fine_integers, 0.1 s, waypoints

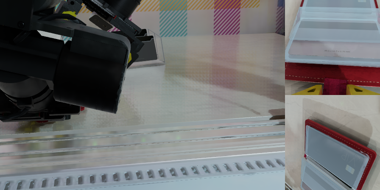R 247 63 59, -4 61 -79, 9 -78 -61, 91. L 106 118 15, 84 -2 -54, -4 -100 -1, 20. Camera -390 60 180, 94 -14 -30, -15 -99 -1
24707,6262,5935,-24783,-1367,146,9143,10628,11768,1536,27524,-570,14967,1965

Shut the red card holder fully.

23745,6389,5093,-24629,-1518,824,9233,10609,11872,1431,27142,-559,15578,1378
